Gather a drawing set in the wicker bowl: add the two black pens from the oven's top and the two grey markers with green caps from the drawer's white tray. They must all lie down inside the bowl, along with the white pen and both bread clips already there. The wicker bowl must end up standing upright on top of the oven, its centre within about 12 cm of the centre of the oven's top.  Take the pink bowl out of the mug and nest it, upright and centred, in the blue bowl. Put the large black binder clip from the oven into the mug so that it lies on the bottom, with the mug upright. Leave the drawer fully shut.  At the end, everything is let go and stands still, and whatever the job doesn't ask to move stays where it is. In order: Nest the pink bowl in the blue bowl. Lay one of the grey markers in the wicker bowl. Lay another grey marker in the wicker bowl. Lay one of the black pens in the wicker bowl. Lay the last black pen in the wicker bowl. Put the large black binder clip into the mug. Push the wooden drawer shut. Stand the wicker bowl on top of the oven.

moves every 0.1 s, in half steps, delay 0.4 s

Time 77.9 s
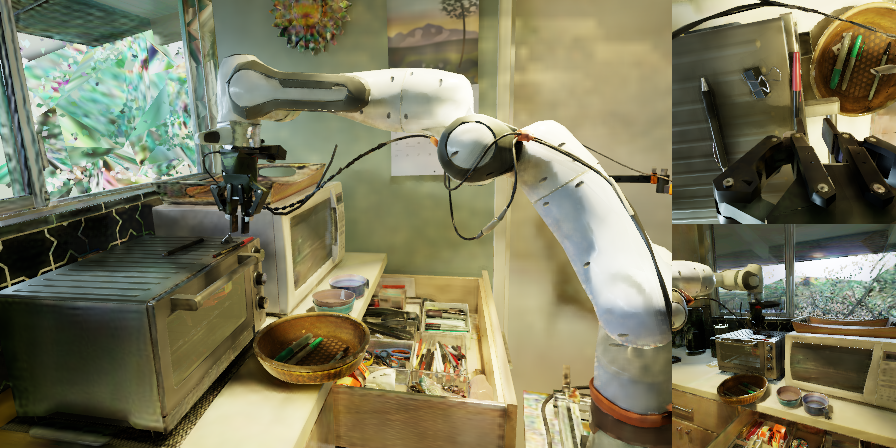C512 R448555481491599494592506461026e560516440

R486498497
R489496498
R489498498
R489498498
R492500498
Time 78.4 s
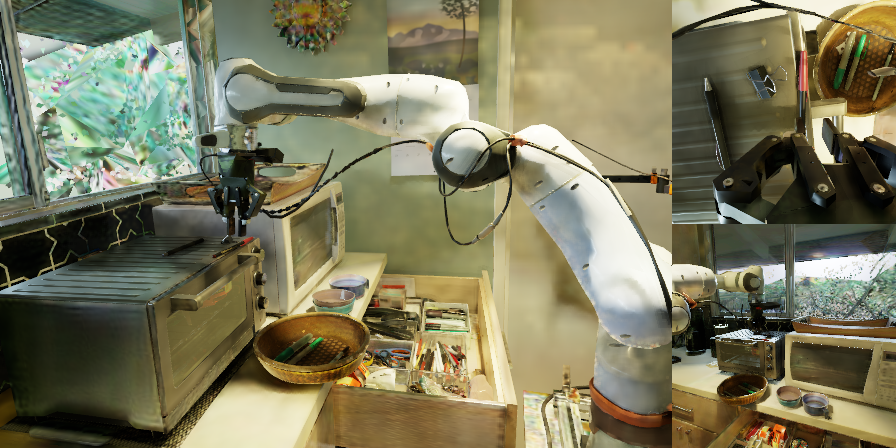C512 R446556481491599494592506461026e558518440

R494500499
hold
hold
hold
hold
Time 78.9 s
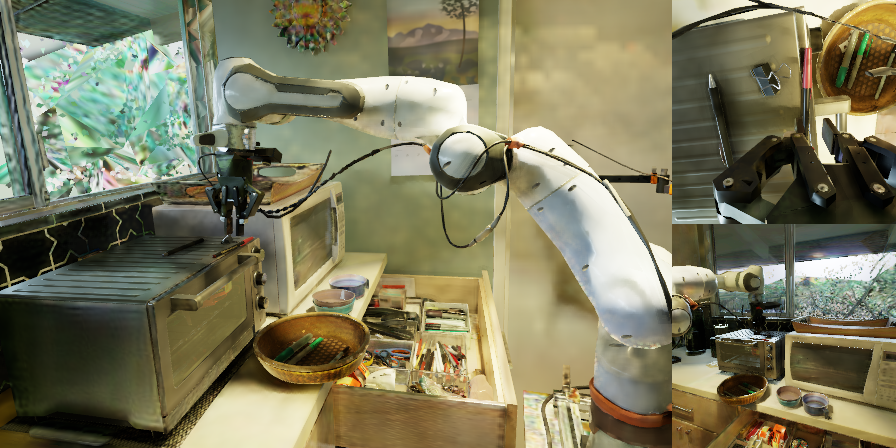C512 R445556481490599494592507461026e557520440

hold
hold
hold
hold
hold
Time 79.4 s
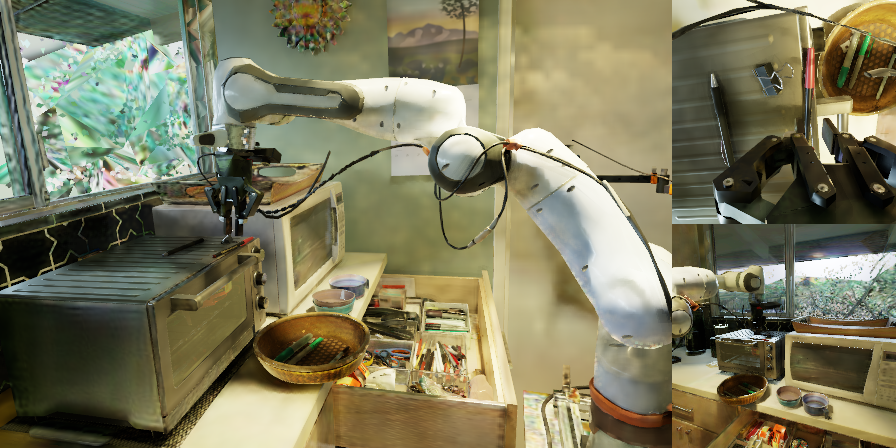C512 R445556481490599494592507462026e557520440

hold
hold
hold
R501512502500498500500
R499524503500494500500
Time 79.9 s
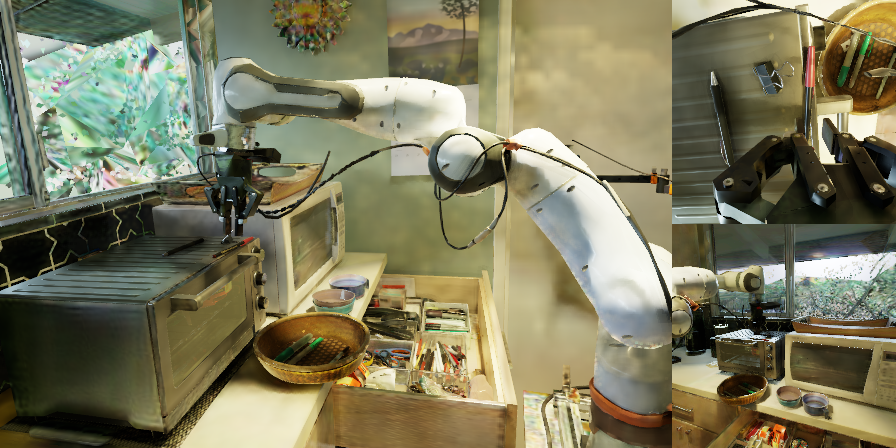C512 R445556480490599493593507463026e557520440

R498528501
R495528503
R495524503
R495520503
R497518502
R498516501
R500512500
R500510500
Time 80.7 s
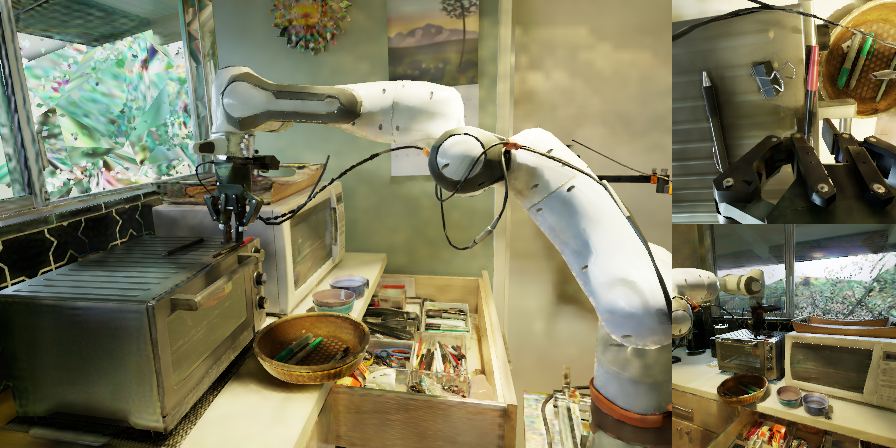C512 R444561480491599492593506465026e557520441

R502508499
R503508501
R503508501
R502512499
R502512499501500502474
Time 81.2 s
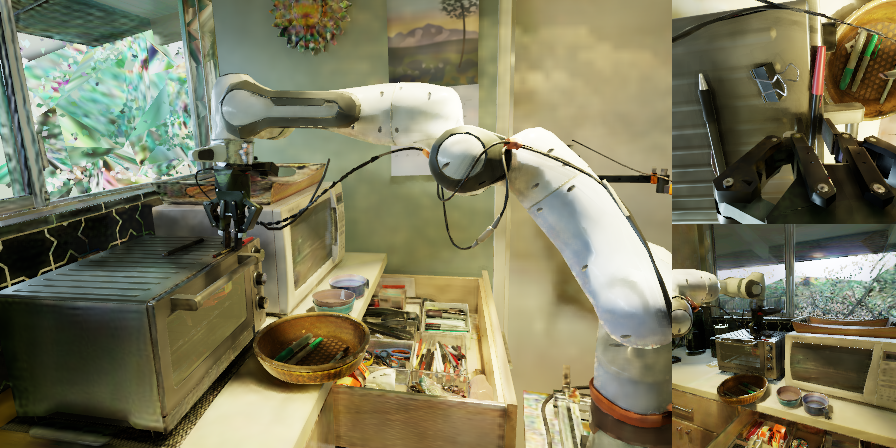C512 R443564480491599492593506465026e558520441

R502512499501500502474
R500512500501500502478
R500512500501500502488
R500512500501500502493
R500512500501500502493
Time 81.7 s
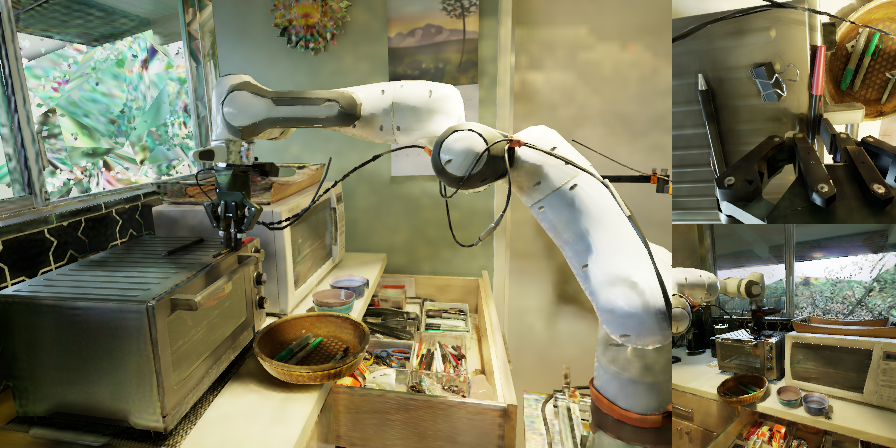C512 R444564480490599492593506465013e559519441

R501512502500500500493
R503512501
R502512499
R502512499
R503512501
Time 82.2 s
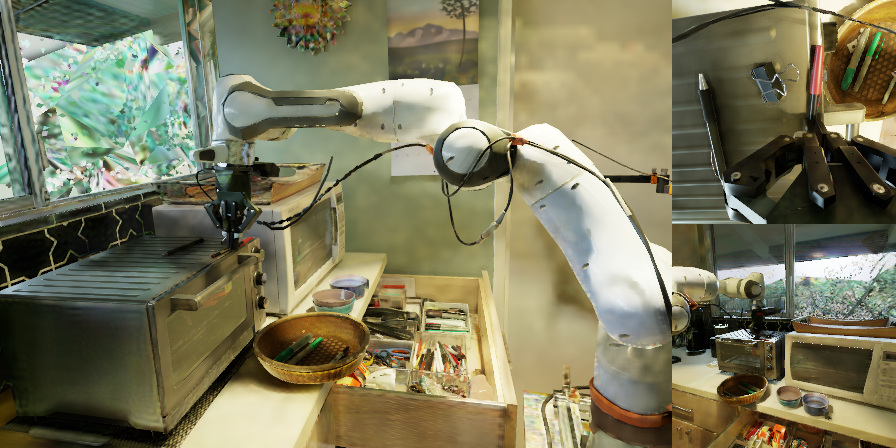C512 R444564480489599493593508465007e559518440

R502512499
R503512501
R503512501
R503512501
R503512501
R503512501
R503512501
R502512499
R506492501
R511470502
R537430498499502498493
R563390495499504498493
R582386488
R596396479499506498493
R601422473499506498493
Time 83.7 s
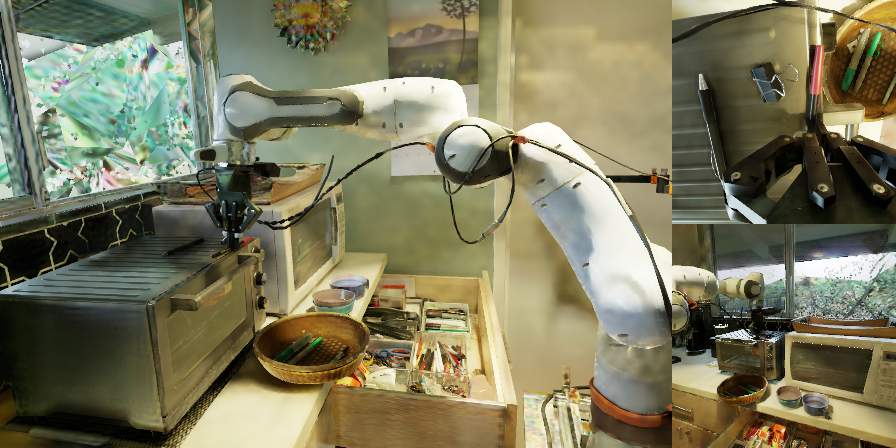C512 R444562481489599493593507465007e562515440

R584454472
R587476468
R588492467501502497493
R594498466502504499493
R581498471
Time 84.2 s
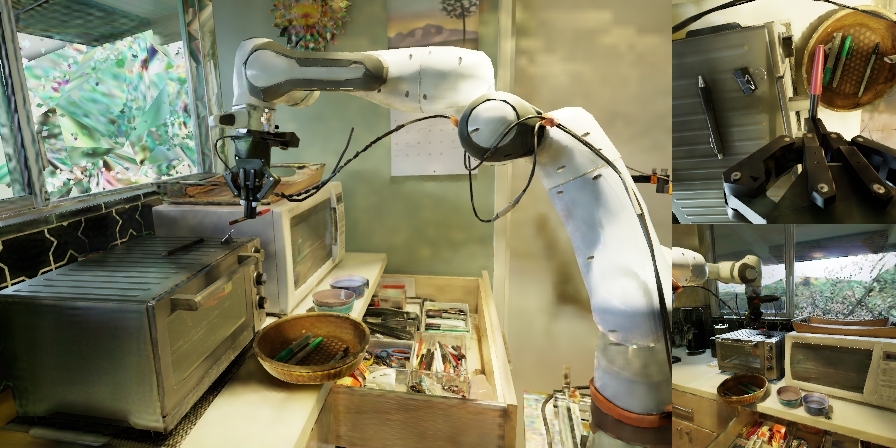C512 R458545480488599492592508461007e572505436

R581512471
R581528471503504501493
R583542470503506501493
R566534477
R549544483
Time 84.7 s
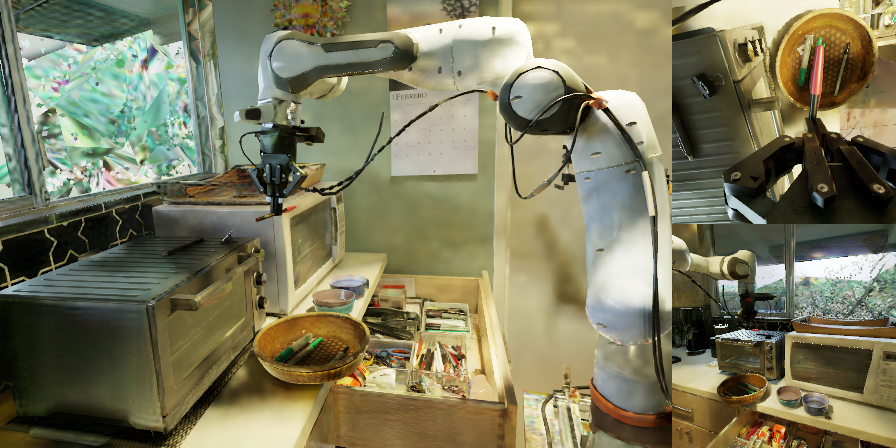C512 R472546475490599492591506459007e585495429

R533556488504504502493
R522572490
R515558493
R508560495502502503493
R502560496
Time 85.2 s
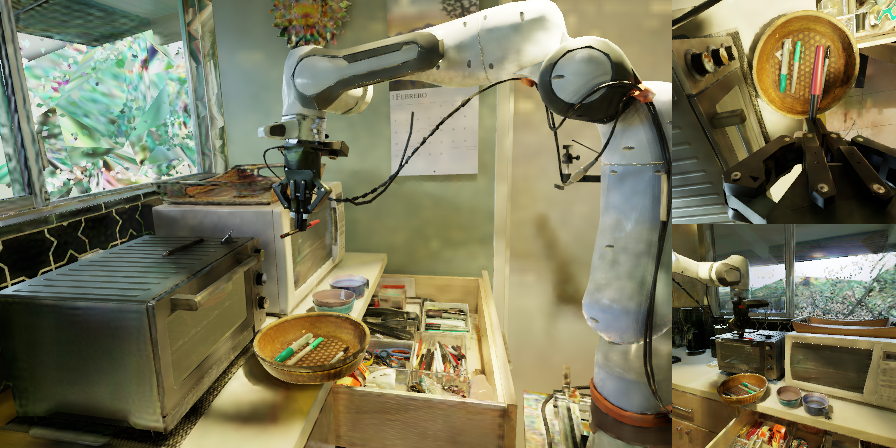C512 R483556472490599492590506456007e594490421

R498568497502502503493
R495552496
R492556495502502503493
R486560497
R483572496502502503493
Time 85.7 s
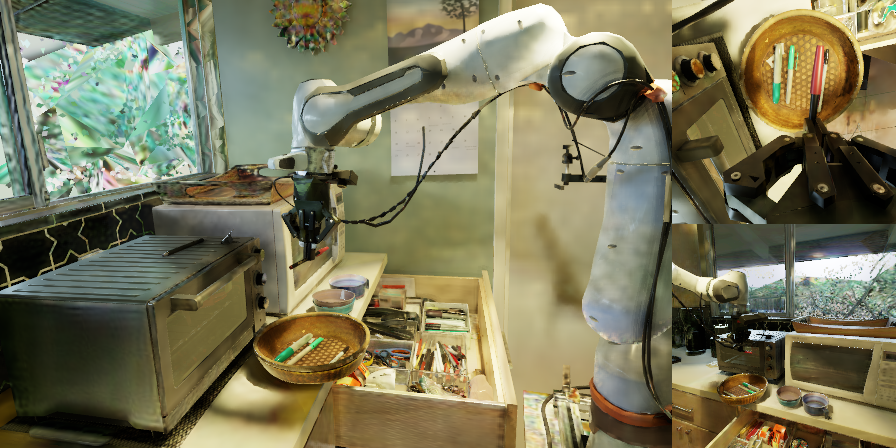C512 R486572472490599493588506453007e596489419

R481558496
R478562495501502502493
R475566495501504502493
R472574494
R472560494
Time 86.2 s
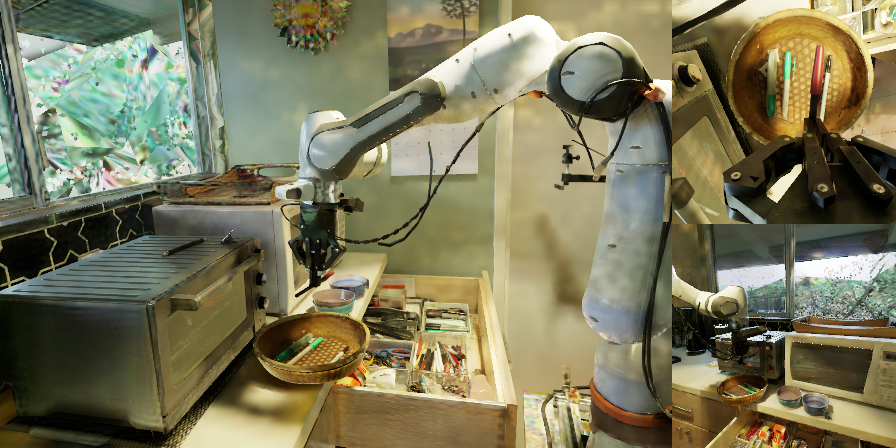C512 R488587472490599494587506452007e596489420

R470564493
R467568493
R465568494
R465568494
R465560494
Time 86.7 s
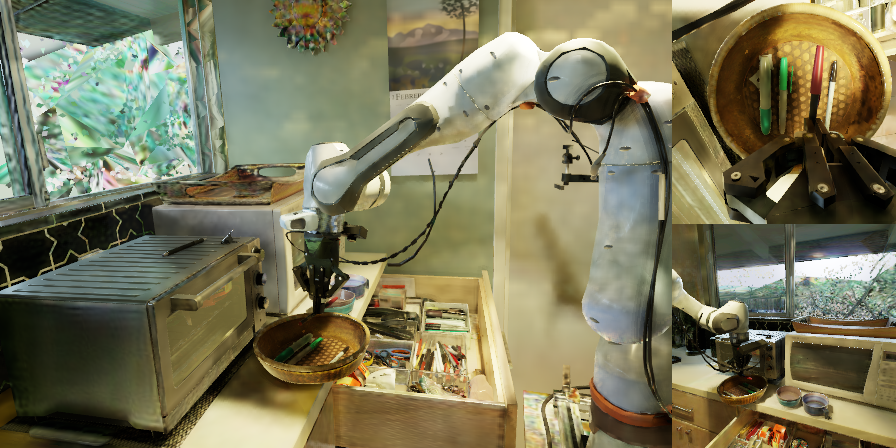C512 R488601472489599493587506450007e592491423

R465550494
R466538496
R465528497
R466520498
R467510497
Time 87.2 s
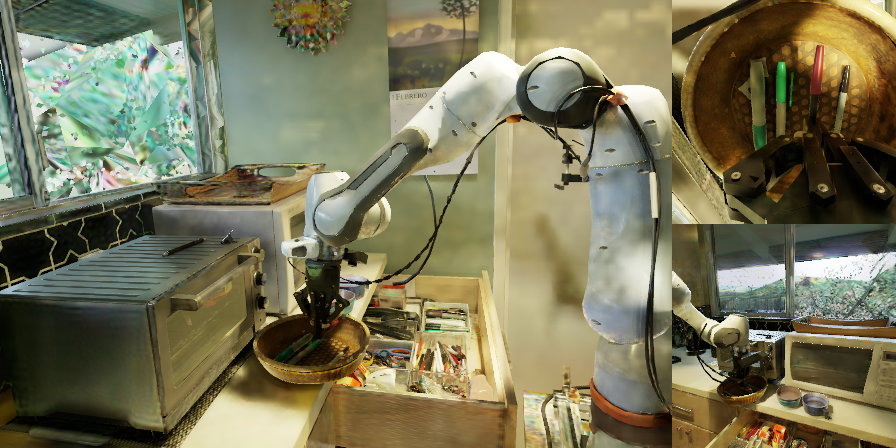C512 R488615471489599493586506450007e588493428

R467508497
R470508498
R470506498
R470506498
R470508498
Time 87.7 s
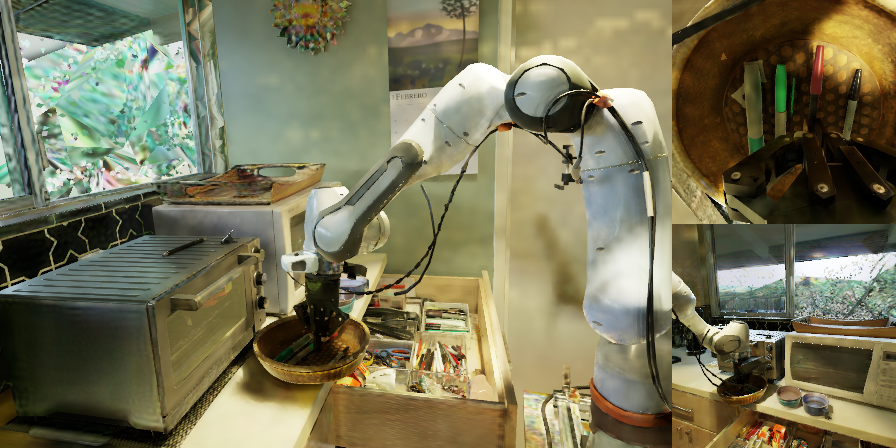C512 R487621471489599493586506450007e585495430

R470506498
R470504498
R470500498
R470498498
R470498498
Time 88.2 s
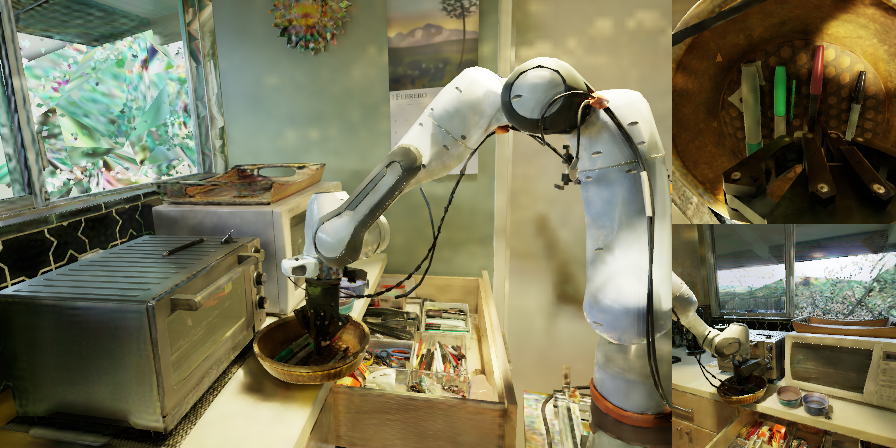C512 R487623471489599493586506450007e584496431

R470498498
R470498498
R476498499
R483498504
R492498505
R499498503
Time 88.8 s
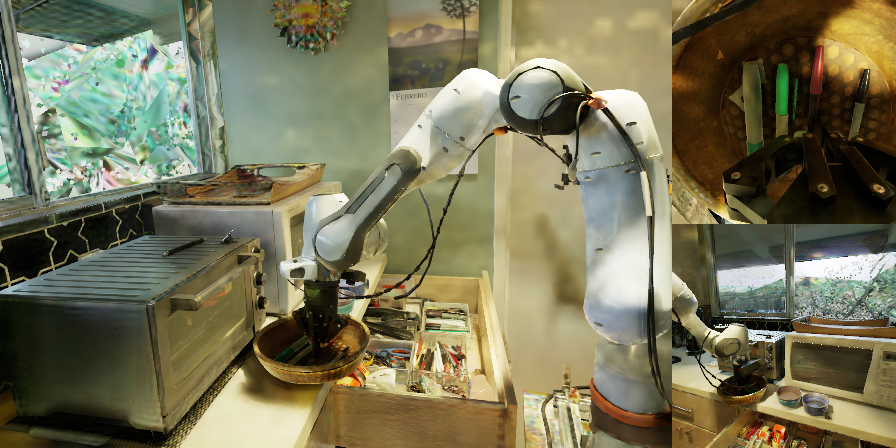C512 R486624470489599494587507450007e583496431

R504498502
R507498500
R507498500
R507498500
R507498500
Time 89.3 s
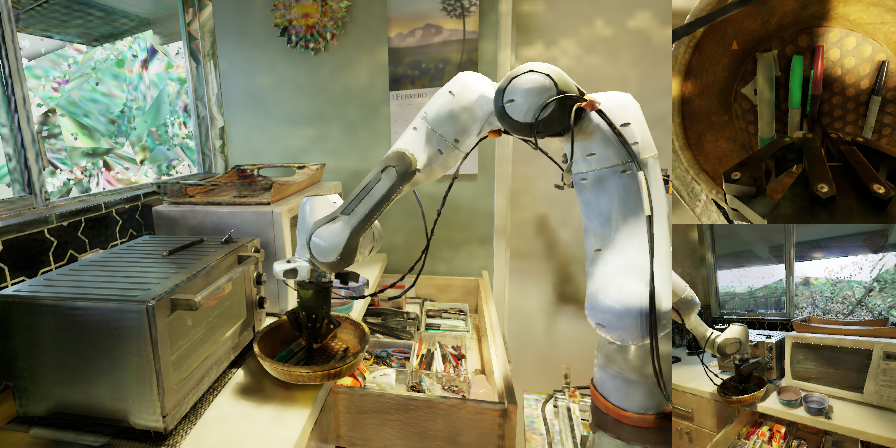C512 R483624470488599495586508450007e582497432

R507498500
R507498500
R506498498
R504498500
R504498500
R503498498
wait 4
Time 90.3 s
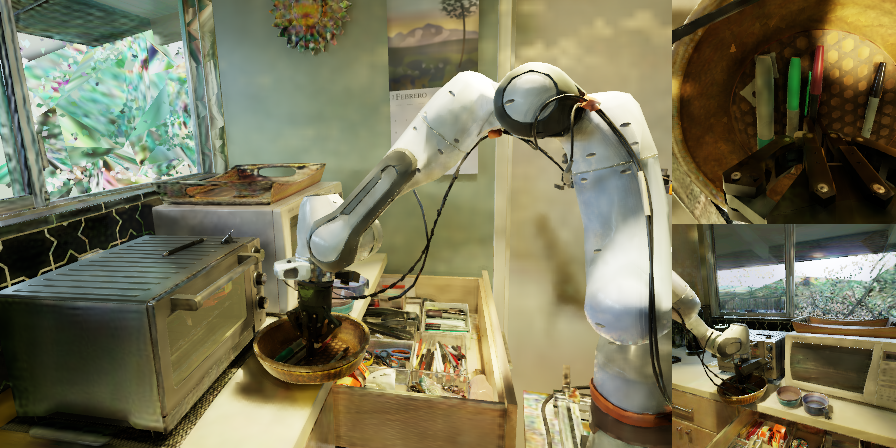C512 R483624471489599494586507450007e582497432

hold
R502498499500500500514
R502498499500500500511
R502498499500500500511
hold
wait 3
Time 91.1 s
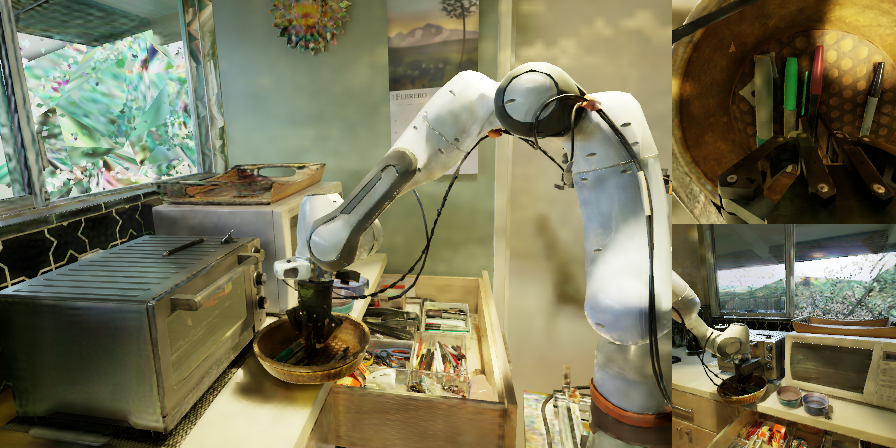C512 R483623471489599494586507450019e582497432

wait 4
R500472500
R501444502501500502500
R502400503504498507508
R502366503505496511508
R502346499505494511505
R504338495505494511500
R503338493503492512500
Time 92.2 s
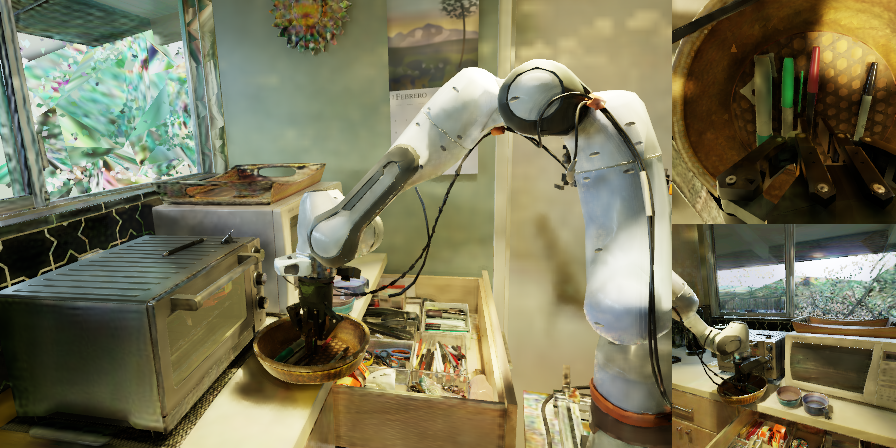C512 R484618471489599496586508450021e585495429

R498342494504492514500
R495344496504492514500
R492346498504492514500
R479348501503490515500
R467348504503490515500
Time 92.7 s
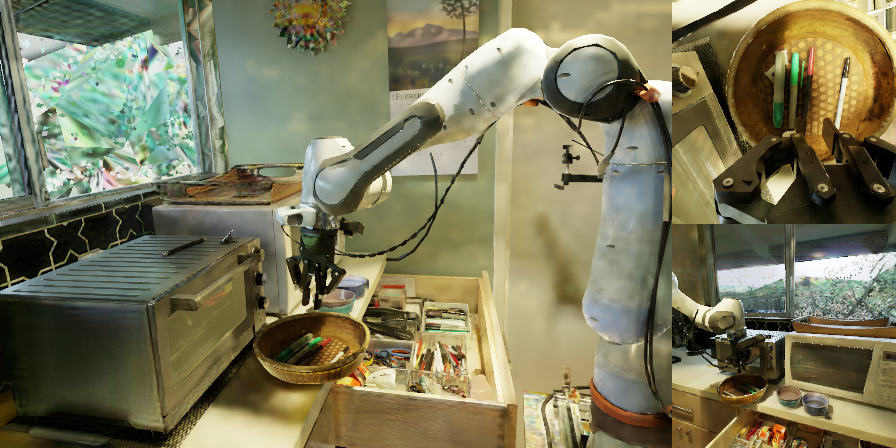C512 R485589471482598501587516453027e596489418

R441358512504490517500
R419368519504488517500
R401404523503488515500
R388438525501488513500
R380464527502490511500
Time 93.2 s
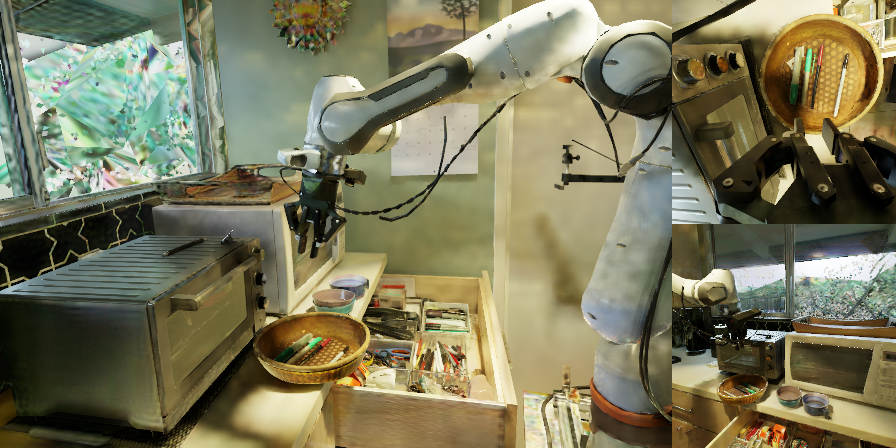C512 R483561471475597506587526458027e603487411

R402486525500492507500
R397496528500494507500
R390502528501496509500
R376502529502496511500
R392502524499498510500
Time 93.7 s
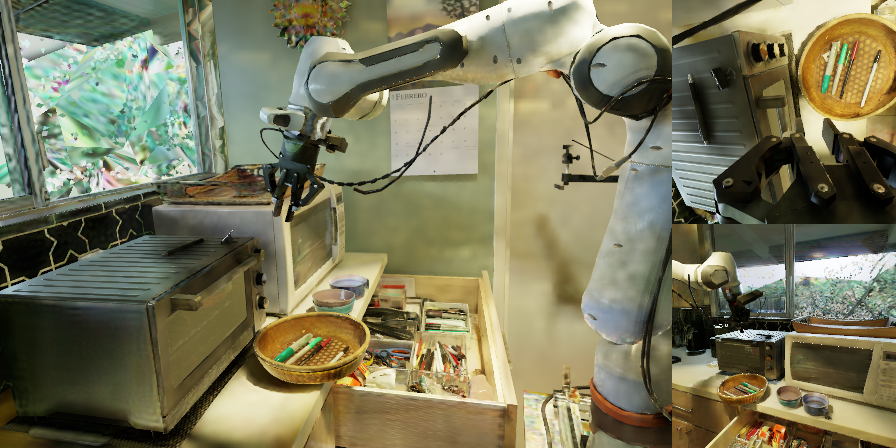C512 R470546474467594508587534464027e599488414

R389504526499498510500
R384504530502498511500
R372504530502498511500
R391504522499500510500
R386510523498500508500
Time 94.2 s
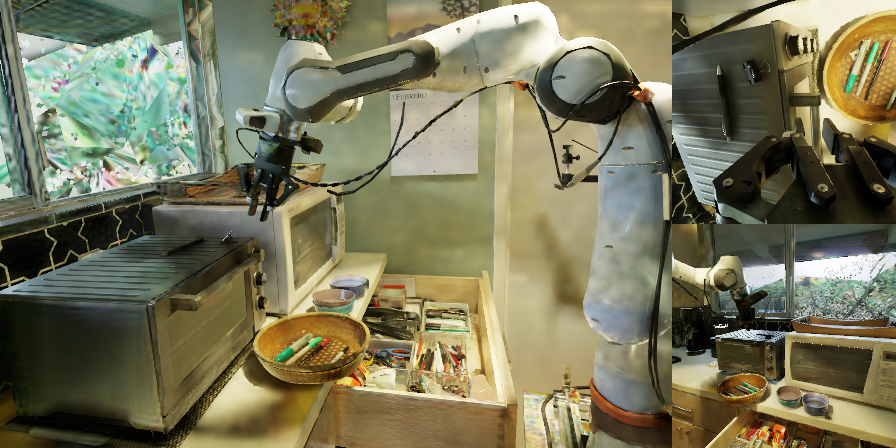C512 R457546477464593509587537467027e590491423

R384514527498500508500
R381516526499500506500
R397518521
R408528519
R419532519
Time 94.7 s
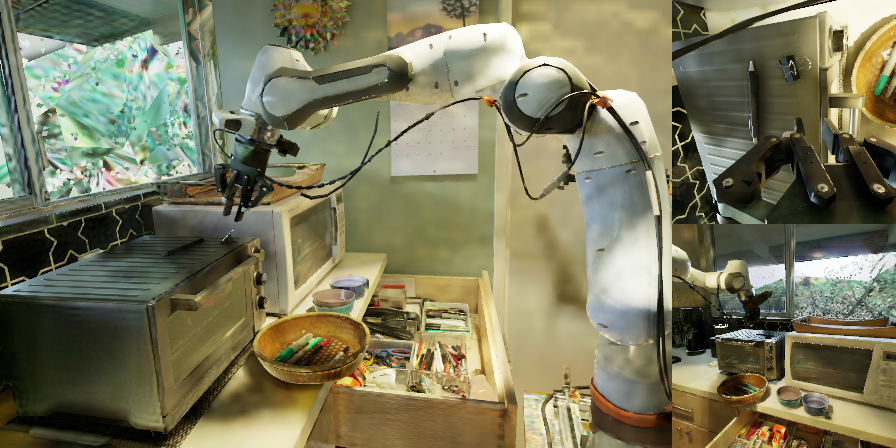C512 R442546480460591510586541470027e580498430

R430532517
R438532514
R445528511
R452526510
R456524509
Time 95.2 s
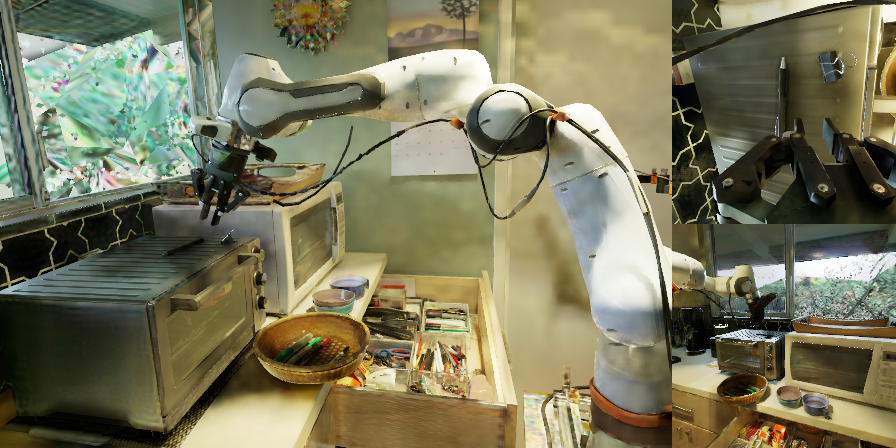C512 R430549483459591509586542470027e569506436

R458522508
R459524507
R461524506
R466522505
R472520504
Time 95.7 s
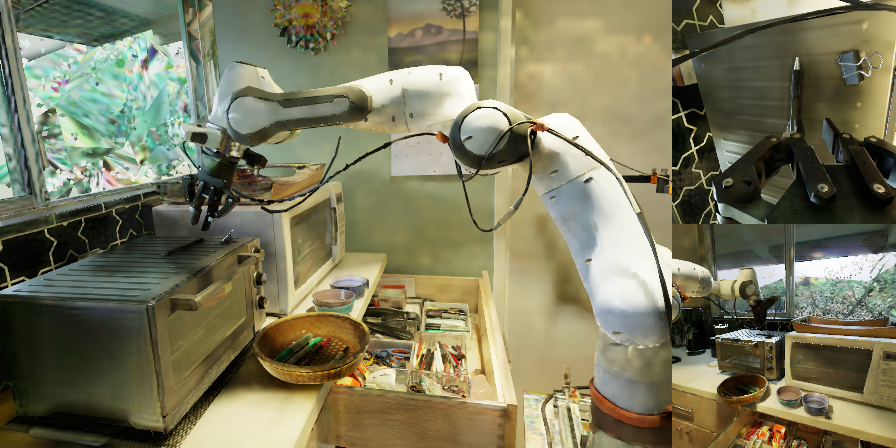C512 R425552484459591508586542470027e564512438

R475516502
R479516501
R479514501
R481516500
R481514500
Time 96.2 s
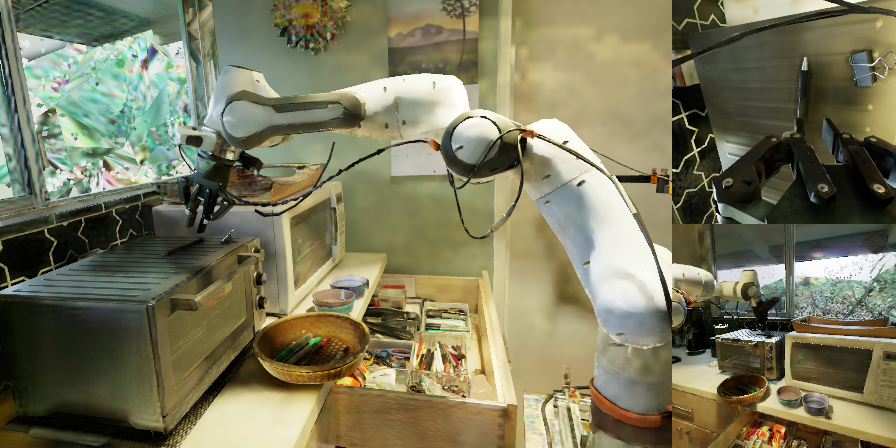C512 R423553485459591508586542470027e561515439

R486508500
R492502503
R498496504
R502494503
R504496502
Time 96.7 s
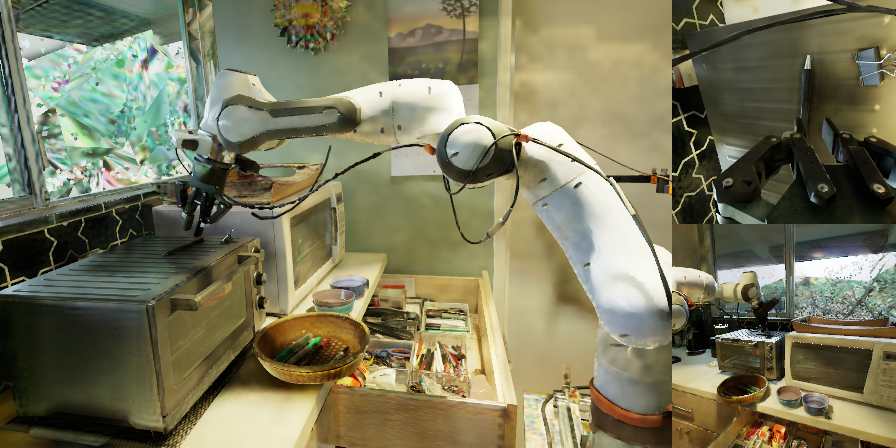C512 R421555485459591509586542469027e559517439

hold
R503502498
R503502498
R503502498
R503502498
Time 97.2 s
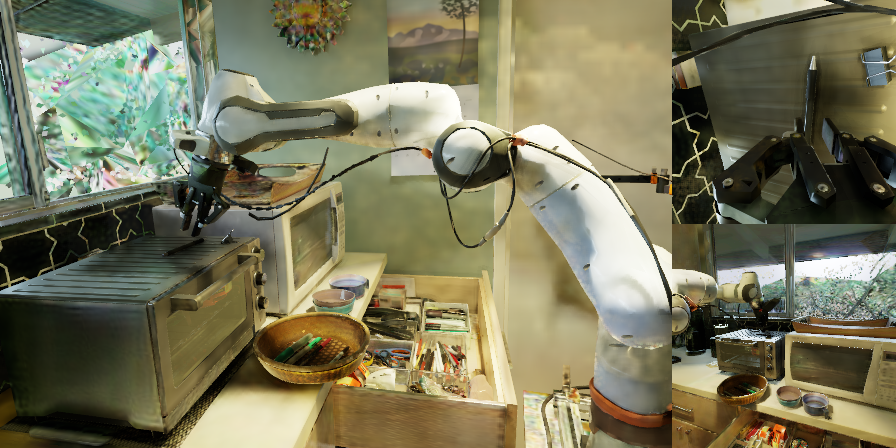C512 R420555485459591509585542469027e558518439

R503502498
R503502498
R503502498
R503502498
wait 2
R502496499
R503496501
R503496501
hold
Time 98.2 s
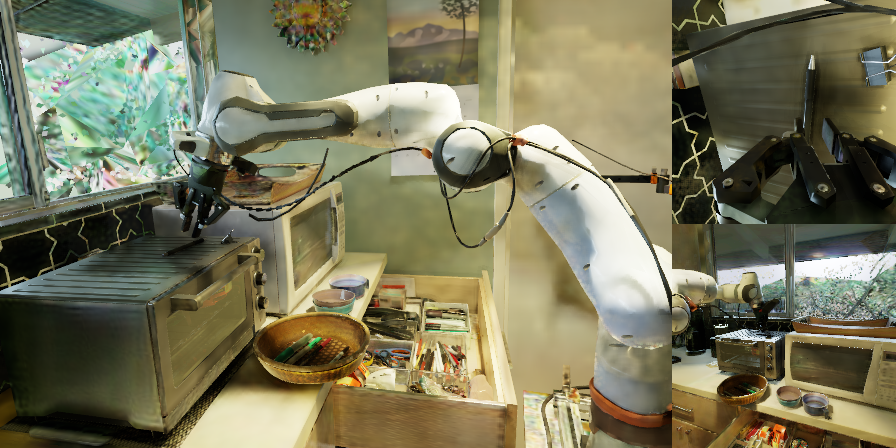C512 R420555485459591509585542469027e558518439

hold
hold
hold
hold
hold
R493510500495498503500
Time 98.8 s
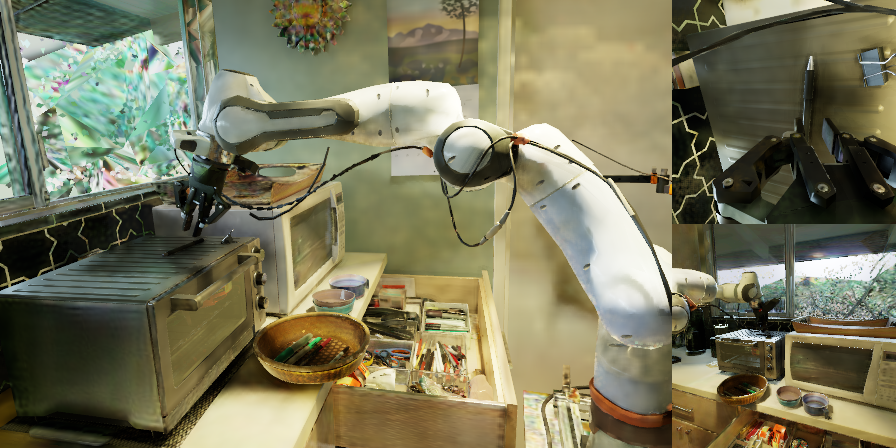C512 R421555485459591509585542469027e558518439

R489520502490496506500
R488524503490496506500
R486524504492496505500
R484520501495496503500
R481518496497496502500
R478518495498494504500
R477518498498496504500
